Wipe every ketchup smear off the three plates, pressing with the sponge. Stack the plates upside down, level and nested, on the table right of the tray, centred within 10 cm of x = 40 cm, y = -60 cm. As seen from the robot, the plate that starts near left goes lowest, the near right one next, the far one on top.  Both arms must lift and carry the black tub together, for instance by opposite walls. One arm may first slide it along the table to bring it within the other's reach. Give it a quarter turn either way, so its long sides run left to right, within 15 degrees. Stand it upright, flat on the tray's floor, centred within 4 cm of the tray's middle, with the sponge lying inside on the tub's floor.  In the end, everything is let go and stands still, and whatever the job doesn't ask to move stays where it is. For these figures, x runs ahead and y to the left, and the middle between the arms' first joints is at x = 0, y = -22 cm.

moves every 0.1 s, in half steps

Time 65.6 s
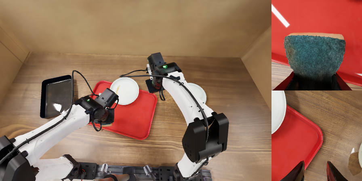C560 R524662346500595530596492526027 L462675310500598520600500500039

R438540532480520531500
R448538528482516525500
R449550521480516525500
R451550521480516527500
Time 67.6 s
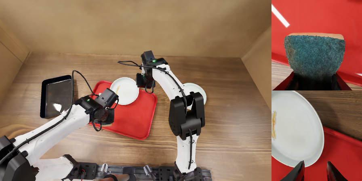C560 R504676356470594515595530502027 L462675310500598520600500500039

R508528499494500498500
R508518499
R506508498
R504504498
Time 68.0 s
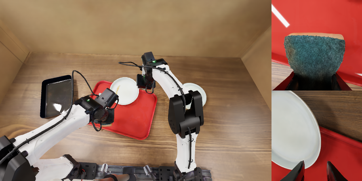C560 R505678357471595514596529501027 L462675310500598520600500500039

R504504498
R502504496
R502504496
R502504496
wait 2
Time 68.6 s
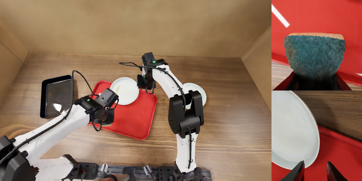C560 R505679356471595513596529501027 L462675310500598520600500500039

hold
hold
R498504502 L503498512502504500500
R496512504 L506496524502510500500
R492526505502500502500 L513494551506522500500
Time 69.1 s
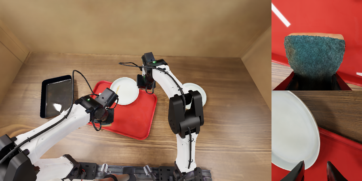C560 R505680357470594515595530502027 L461676311499598519600501498039

R488542505 L525486578510534497500
R492536499 L527480568510530495500
R490536499 L529480568510534497500
R486536501 L531482578510540497500
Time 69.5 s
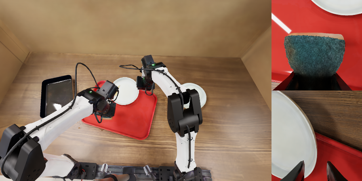C560 R505685358470594516595530502027 L463676321502598521599502485039

R486532501 L529482576510536497500
R486536497 L529484578510540497500
R482534497 L532484584512544497500
R482530497 L529486578512538497500
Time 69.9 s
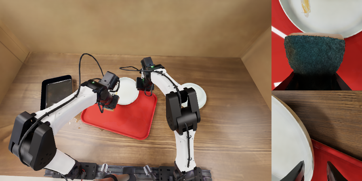C560 R504690360470594516595530502027 L466676332505597523595503468039

R482526493 L529488578512540497500
R482520493 L532488584512544497500
R484516493 L531488578512538497500
R485512493 L531492578512540497500
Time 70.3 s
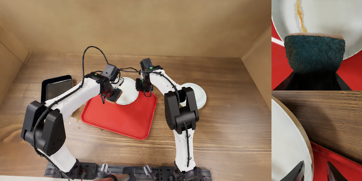C560 R503692360470594515595530503027 L469677343509597524587504452039

R487510493 L531492578510542497500
R487508493 L529492576510538495500
R487508493 L526492566510534495500
R490506495 L526492554510532495500
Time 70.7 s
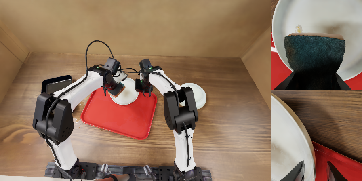C560 R502693359470594515595530502027 L471678353513596525578505438039

R494504496 L523492549508528495500
L521492543508524497500
L519492537508520497500
L516490529506516496500
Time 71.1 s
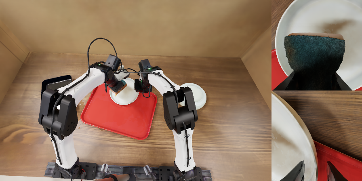C560 R502693359470594514595530501027 L473679359516595526572507431039

L514490529506514496500
L514490529506512496500
L516492529504512496500
L516492527504512496500
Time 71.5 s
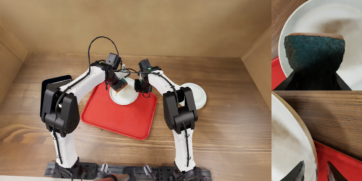C560 R502693359470594514595530501027 L474680362517595526568508427039

L513492521504508496500
L511490515504506496500
L509488513504504496500
L509488513504504496500
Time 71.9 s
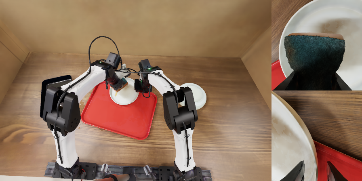C560 R502693359470594514595530501027 L474680362517595526567508426039

L511488513504504496500
L509488513504502496500
L507490510
L504496506
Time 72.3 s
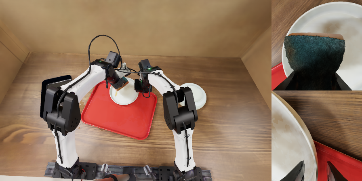C560 R502693359470594514595530501027 L475679364519594527566508425039

L502498504
hold
hold
hold
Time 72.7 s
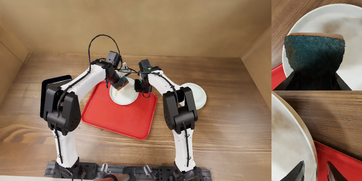C560 R502693359470594514595530501027 L475678364519594527566508425039

R502500502500500500473 L500508500
R504502502500500500473 L500514500
R504502502500500500493 L500534500
R506502502 L498554498
